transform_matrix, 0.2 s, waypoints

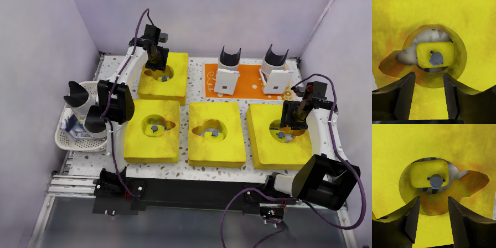R 255 -374 125, 41 -7 -91, -14 -99 2, 43. L 541 182 127, 54 -11 -83, -19 -98 1, 43. Camera -165 18 893, 47 3 -88, 4 -100 -1
right matrix: 0.899 -0.143 0.415 0.255 -0.123 -0.990 -0.074 -0.374 0.421 0.015 -0.907 0.125; gripper: 0.043
left matrix: 0.821 -0.186 0.539 0.541 -0.149 -0.983 -0.112 0.182 0.551 0.012 -0.835 0.127; gripper: 0.043

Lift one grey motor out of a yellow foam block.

right matrix: 0.882 -0.158 0.444 0.259 -0.140 -0.987 -0.073 -0.374 0.450 0.002 -0.893 0.130
left matrix: 0.806 -0.158 0.570 0.554 -0.126 -0.987 -0.096 0.173 0.578 0.006 -0.816 0.132; gripper: 0.042
